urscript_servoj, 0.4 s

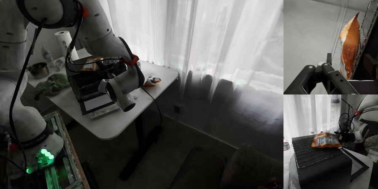R joints -20 30 11 -139 83 80 89, 399 227 228, 3 97 25, 22 24 -95, 59. Camera 168 -574 640, 41 65 -63, 81 -58 -7
servoj([-0.3459, 0.5284, 0.1922, -2.4339, 1.4443, 1.3952, 1.5573])
rq_move(84)

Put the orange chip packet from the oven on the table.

servoj([-0.3444, 0.5341, 0.1873, -2.4325, 1.4433, 1.3902, 1.5561])
rq_move(97)
